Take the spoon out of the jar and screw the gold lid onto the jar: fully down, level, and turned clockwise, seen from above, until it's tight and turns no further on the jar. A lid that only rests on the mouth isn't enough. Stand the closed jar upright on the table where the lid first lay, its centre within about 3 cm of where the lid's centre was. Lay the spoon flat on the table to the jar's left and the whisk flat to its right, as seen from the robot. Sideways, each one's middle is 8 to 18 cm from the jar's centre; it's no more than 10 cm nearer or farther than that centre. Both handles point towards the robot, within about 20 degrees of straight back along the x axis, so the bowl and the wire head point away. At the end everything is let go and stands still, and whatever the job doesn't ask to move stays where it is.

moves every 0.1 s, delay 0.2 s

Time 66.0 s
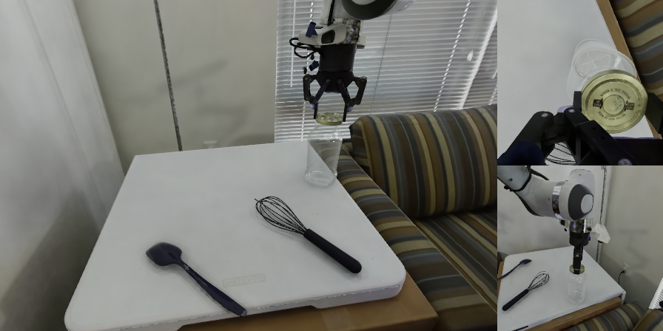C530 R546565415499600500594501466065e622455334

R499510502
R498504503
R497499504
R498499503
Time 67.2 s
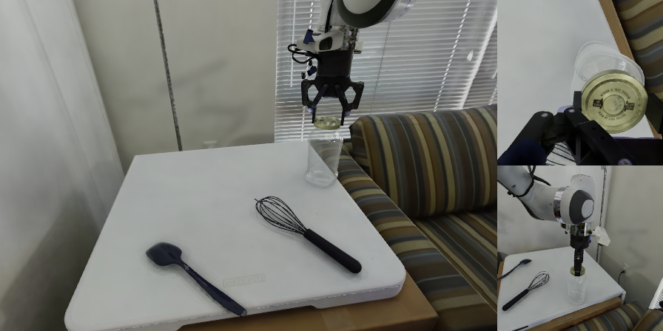C530 R545568416500600500594500467065e621457335

hold
R500501499500509500490
R500504499500517500490
R500504499500531500490
R500504498500543500490
R501504497500550500490
R501504497500553500490
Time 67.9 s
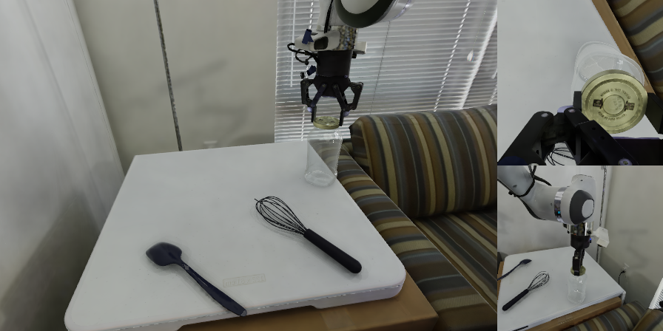C530 R545568416500600499584500446065e619456334

R502505496500555500490
R502505496500556500490
R502506496500556500490
R502506496500556499490
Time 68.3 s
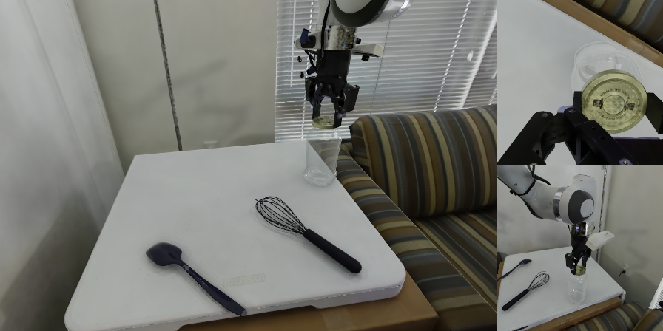C530 R545568417499600499545499411065e616456333

R503506495500556499490
R503507495501556499490
R503507495501556500490
R504508495500556500490
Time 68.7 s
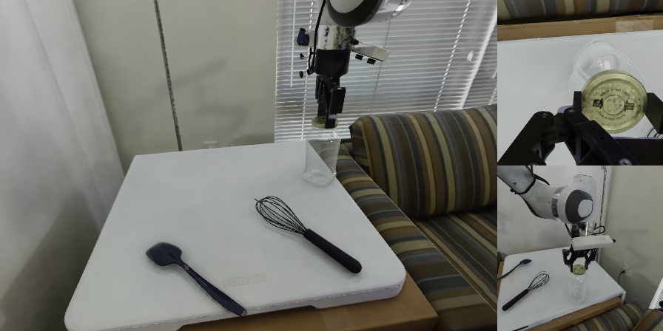C530 R544568417500600499491499400065e612455331

R505508493500556500490
R505508492500556500490
R505509492500557500490
R507509491499557499490
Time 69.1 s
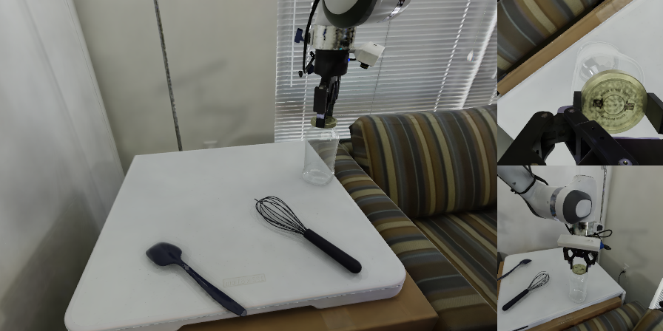C530 R543568417499600501441500419065e609454329

R510509490498557499490
R511509490498557499490
R511509490498557499490
R511509489498557499490
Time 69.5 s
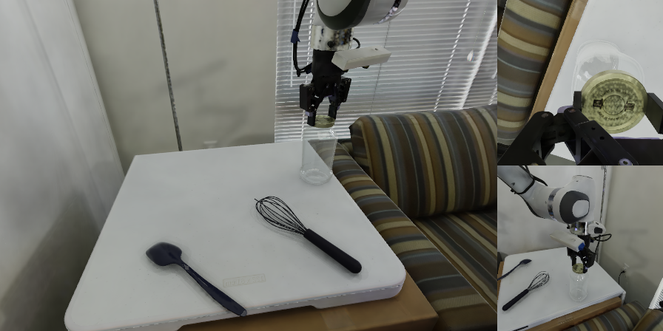C530 R542568418499600502407500462065e605454327

R511508489498558500490
R511508489497558500490
R512508488497558500490
R511508488497558500490
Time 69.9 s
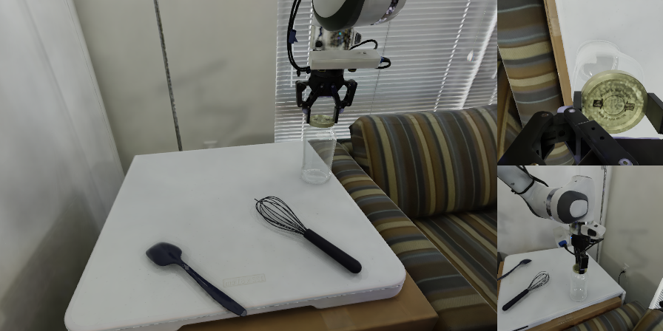C530 R542568418500600502401499517065e601454325

R511508488497558500490
R510508487497558500490
R510508488497558500490
R510508488497558500490
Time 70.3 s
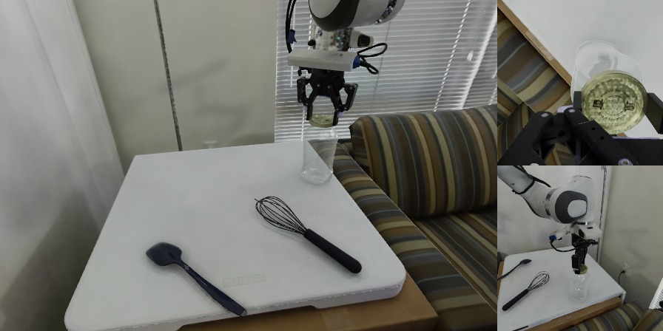C530 R542568418500600502425498566065e598454323

R510508489497558500490
R510508490497558500490
R510504490497551500490
R511500490497543500490
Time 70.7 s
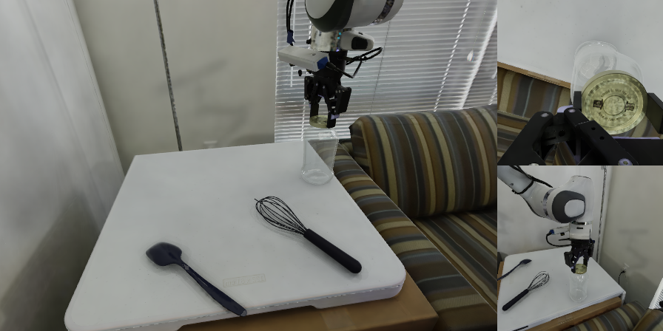C530 R542568418500600502471498596065e595454321

R511493490497529500490
R512487491496518500490
R512473492496511500490
R512460492496508500490
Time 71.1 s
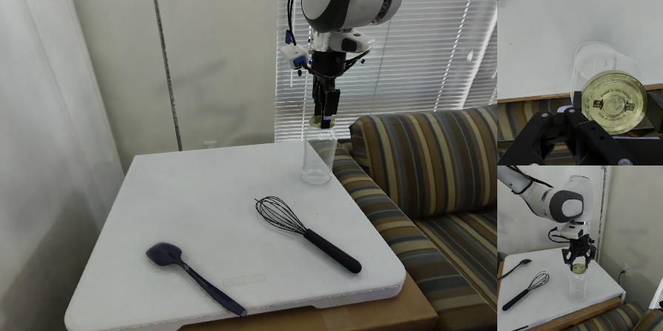C530 R542568417501600503500497600065e593453319

R511448492496507501490
R511441492497507501490
R511448491497506500490
R512458491497506500490
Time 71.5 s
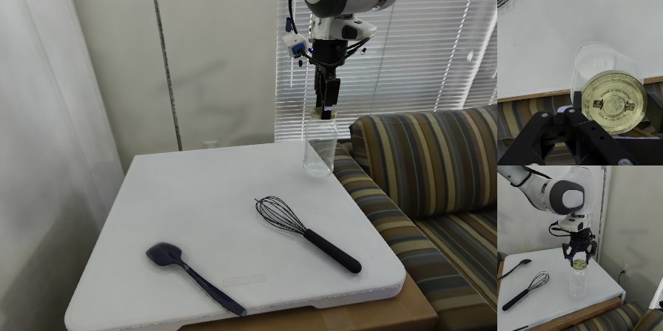C530 R542559418500600502502498600065e594450317

R513473491497506499490
R514484492497505499490
R514491493497505498490
R515493493497505498490
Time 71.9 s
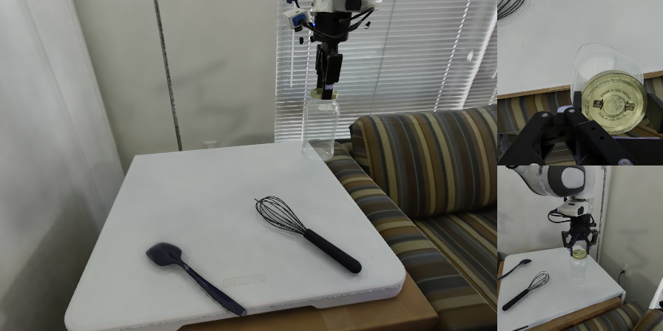C530 R541550417499600502503498600065e596447315

R514493494497505498490
R514492494497505498490
R512492495498504499490
R509492496499503500490
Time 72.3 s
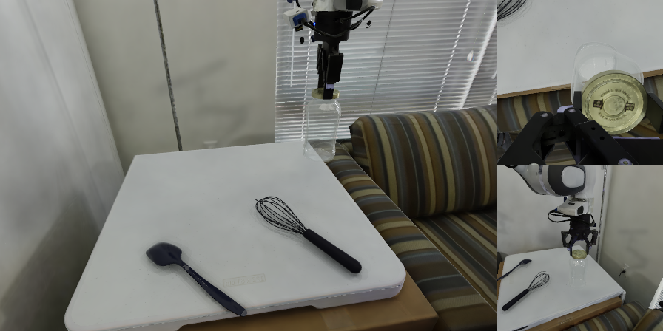C530 R542550416500600501505499600065e596446315

R506495497
R504499497
R502502496
R500503497
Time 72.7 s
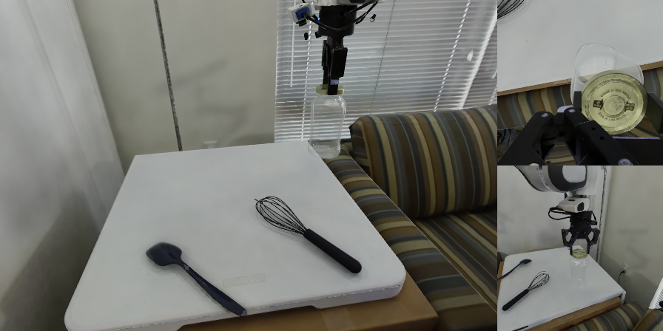C530 R545548416501600500508500600065e597445314

R498502498
R498501500
R498500502
R499499502
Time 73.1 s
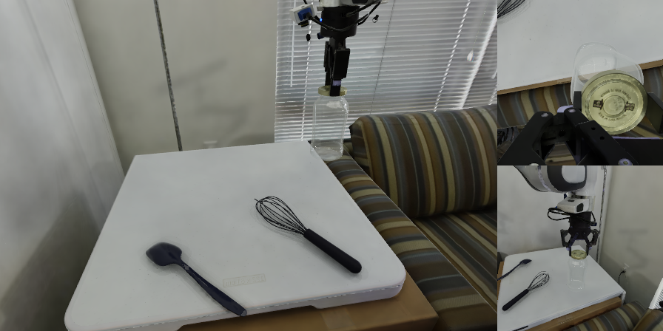C530 R545548415501600499508501600065e598444314

R499500503
R499500502
R499501502
R499501502
hold
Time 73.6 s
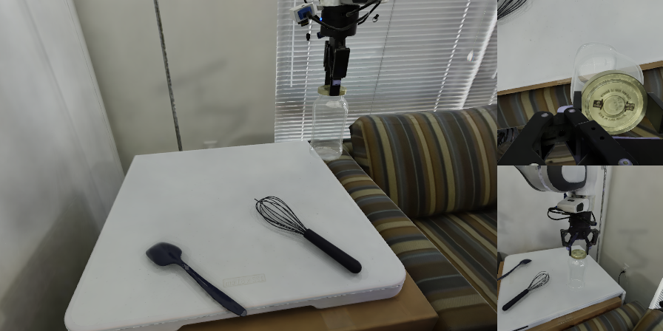C530 R545548415500600499508500600065e598444314

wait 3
R497501496500498500490
R494501491500496500490
R487500478500490500490
R482499467500485500490
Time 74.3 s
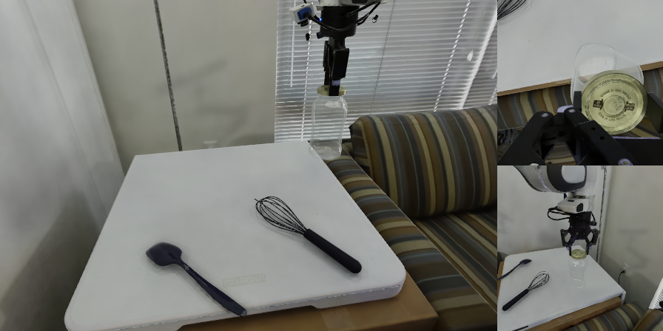C530 R544548415500600500507500600065e598444314

R485497470500487499490
R484496465500486499490
R483496463500484500490
R482497460500482500490
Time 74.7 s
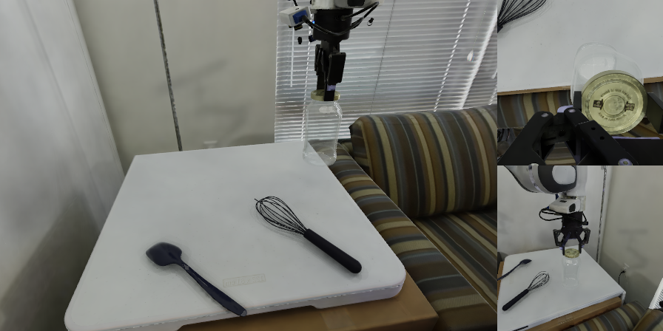C530 R538549407500600500496500600065e597442311

R481498457500481500490
R481498455500480500490
R482497456500480500490
R482497456500480500490
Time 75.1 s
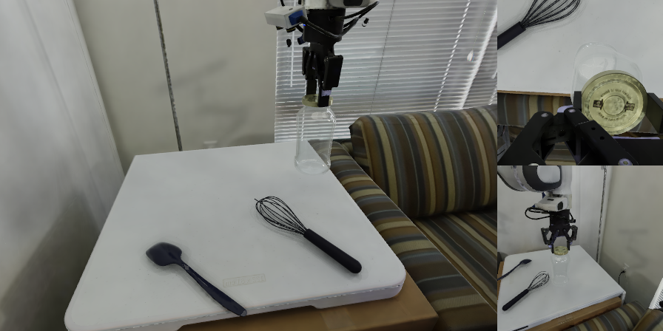C530 R531549396500600500478500598065e597438306

R483497456500480500490
R483497458500481500490
R483498458500481499490
R482498458500480499490
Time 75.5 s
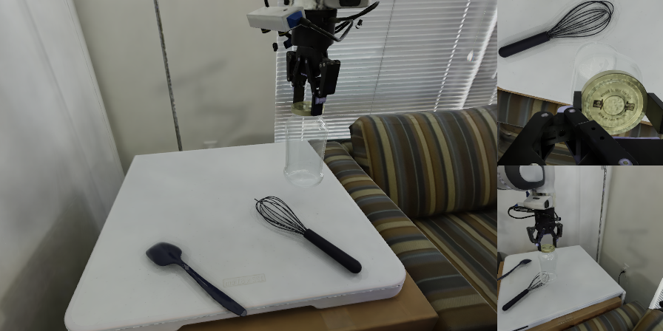C530 R524549382500600500460500592065e598435301

R482498459500481500490
R481498459500481500490
R481498459500480500490
R482498460500480500490
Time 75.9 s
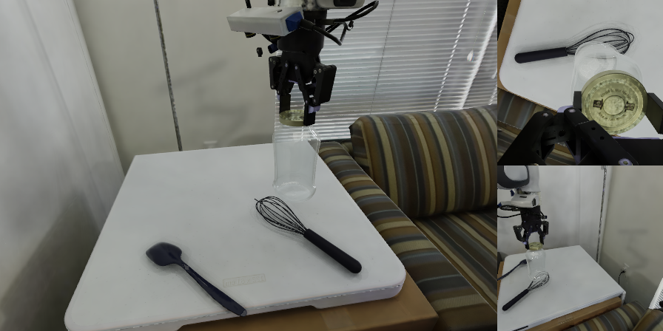C530 R516548370500600499444501583065e597433297

R482499460500480500490
R482499460501481500490
R482499461501481499490
R481501461500481499490
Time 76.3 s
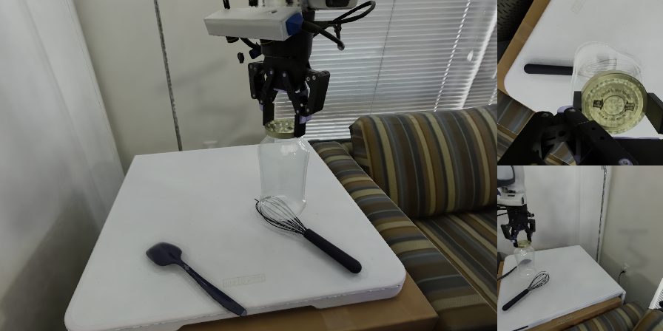C530 R509548357500600499429500570065e597432293

R481503461500481500490
R485504468500484500490
R488513475500486500490
R491521479500488499490
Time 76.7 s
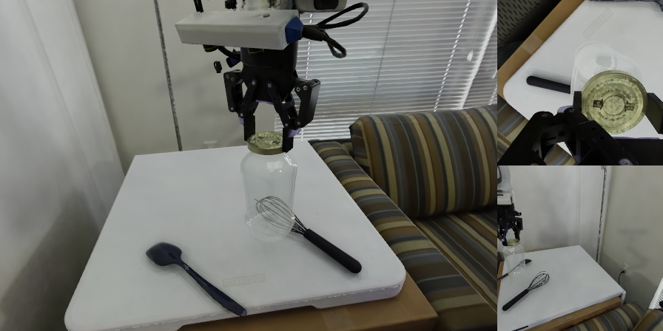C530 R502549344500600500418500557065e596431291

R495531488500491499490
R496536495500494499490
R498536500500496499490
R498532503
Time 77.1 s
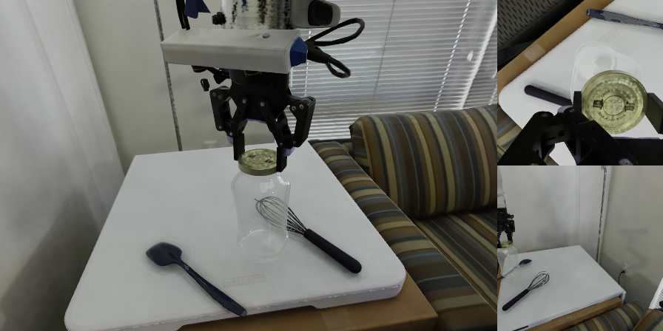C530 R500555338500600500413500549065e594432290

R498527504
R498522504
R498519504
R498514504
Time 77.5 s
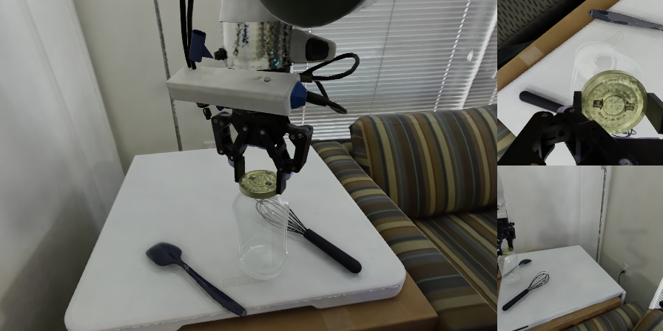C530 R500562338500600499412500548065e591435291

R498513503
R498513503
R498514503
R499514503
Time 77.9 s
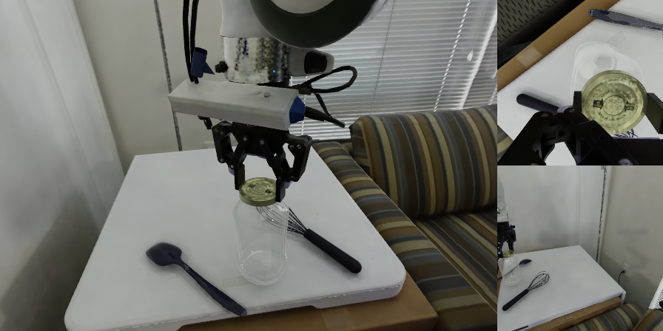C530 R500565338500600499412500548065e590436292

R499513503
R499511503
R499508503
R499507503
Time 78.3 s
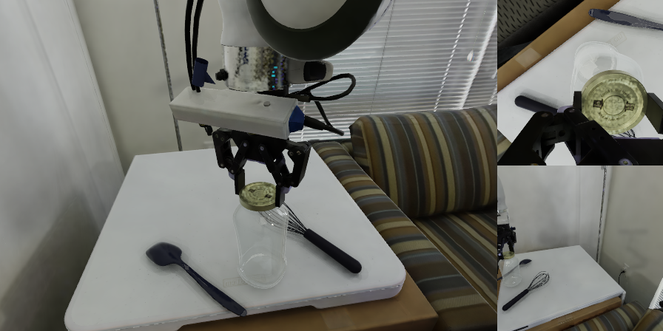C530 R500567338500600499412500548065e589437293

R499506504
R499506504
R499505504
R498504504
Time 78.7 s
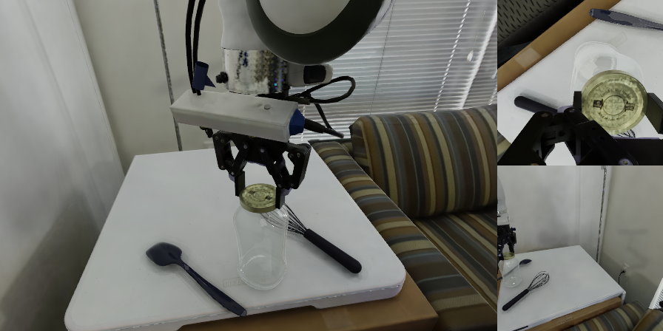C530 R500568338500600499412500548065e588437293

R498503503
R498503502
R498503501
R499503500
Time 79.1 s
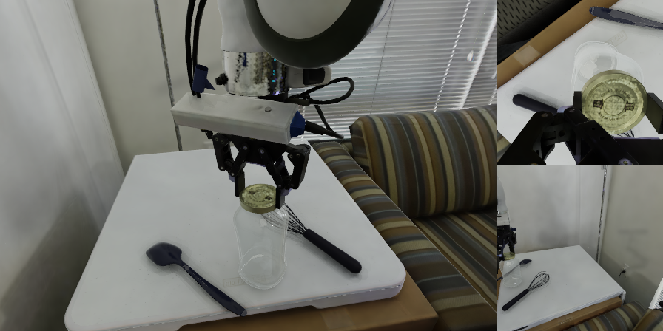C530 R500568339500600500412500547065e588438292

R500503500
R501503499
R501503499
R502503498
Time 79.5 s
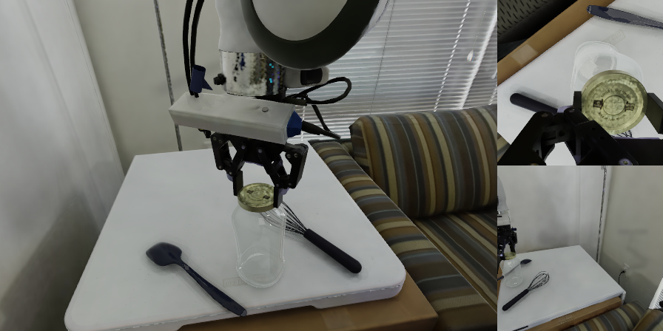C530 R499568339500600501412500547065e587438292

R502503498
R502504498499509500490
R502506498499518500490
R502506498499525499490
R502506498500528499490
R503506497500530499490
R505506497499531499490
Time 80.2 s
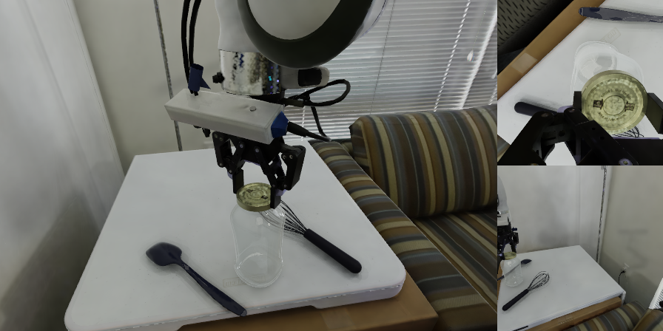C530 R498568340499600500421499562065e587438292

R506505497499532499490
R507504497499532499490
R507503497499532499490
R507503496499531499490
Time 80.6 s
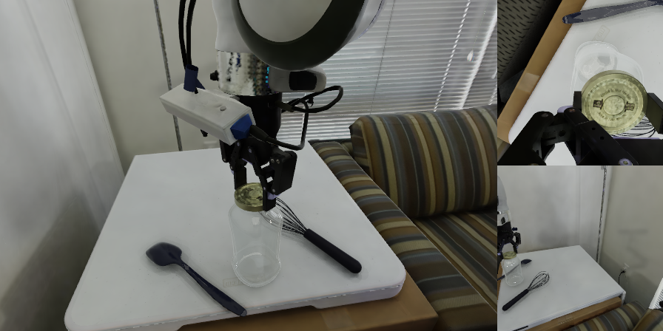C530 R498568340499600501443499582065e585439290

R507502495498531499524
R507502495498532499524
R507502495498532498524
R506500495499532499517
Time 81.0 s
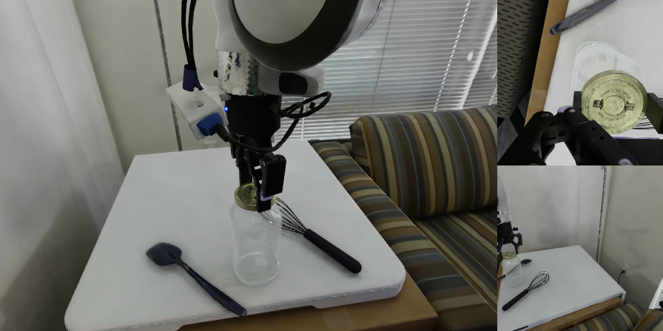C530 R498569340499600501469499595072e584439288

R504492495499523499508
R502485495499514500500
R502472495499508500500
R503461496499506500500
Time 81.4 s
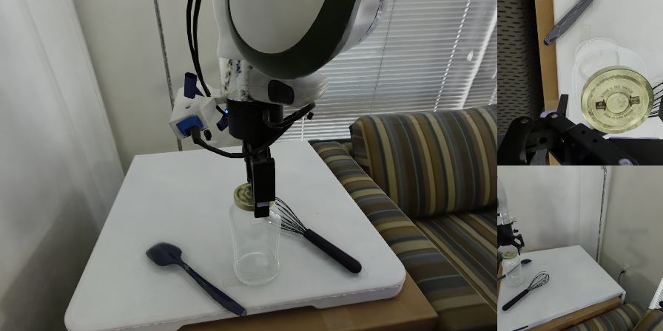C530 R499570340501600501491499600088e584439287

R504451495498505500500
R505445494499504500500
R506452494499503500500
R507462494499503500500
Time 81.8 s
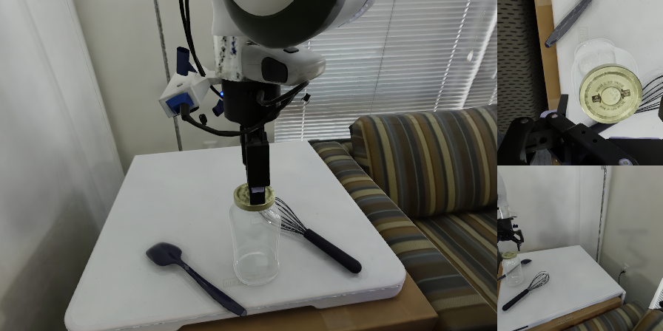C530 R498561341500600500493500600088e586437286

R509475495
R509485496
R509490497
R508492497
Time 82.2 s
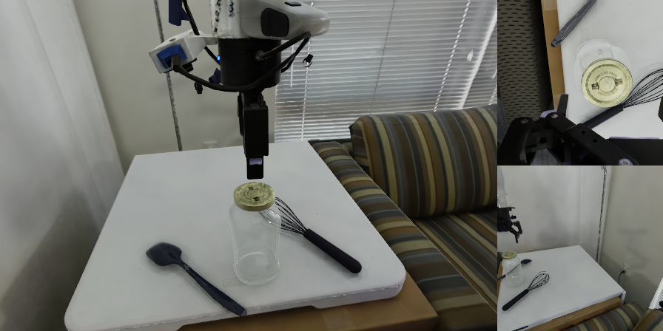C530 R498553340500600499494501600088e589434285

R508492497
R507492497
R507493497
R506496498
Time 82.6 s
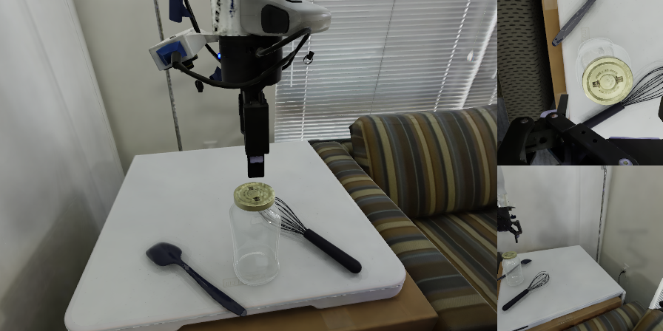C530 R498552340500600499495501600088e590433284

R505499498
R503501498
hold
hold
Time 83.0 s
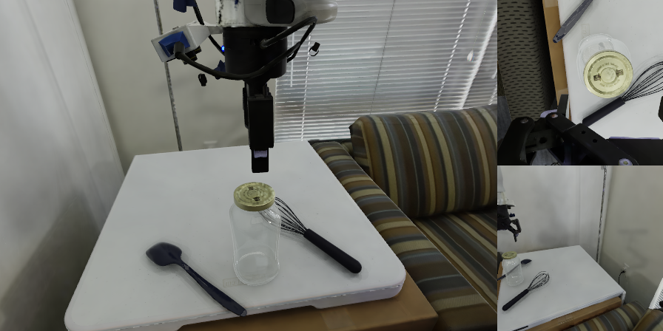C530 R500551339501600499496501600088e591432284

R497501500
R497500500
R497500501
R497500501
R497500501
R497500501
R497500501
R498500502
R498500502
R499501502
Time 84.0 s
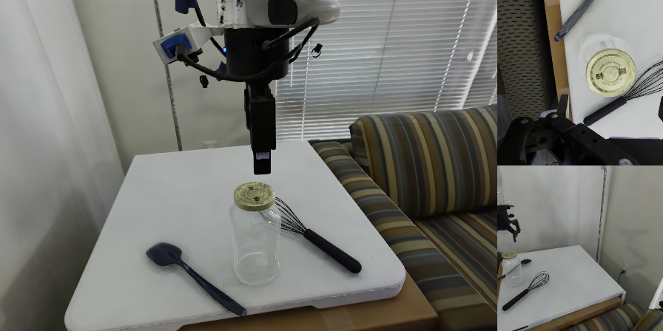C530 R500551339501600499496501600088e591432284

hold
hold
hold
hold
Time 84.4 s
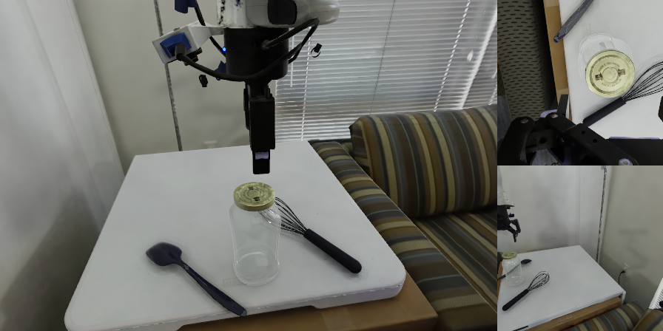C530 R500551339500600499496501600088e591432284

hold
hold
hold
hold
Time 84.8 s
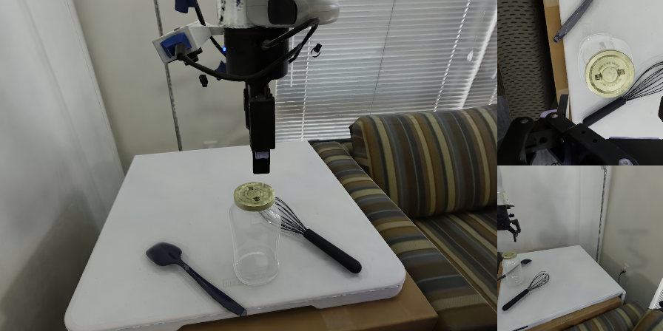C530 R500551339500600499496501600088e591432284

hold
hold
hold
hold
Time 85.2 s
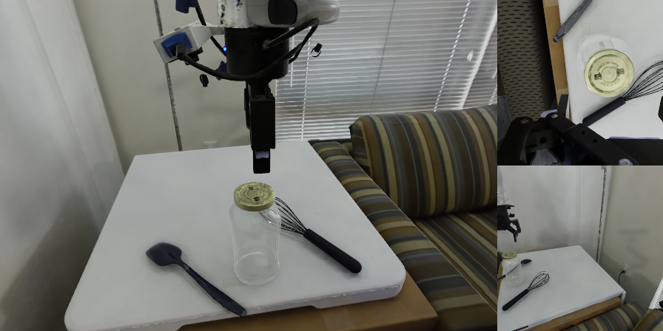C530 R500551339500600499496501600088e592432284

done
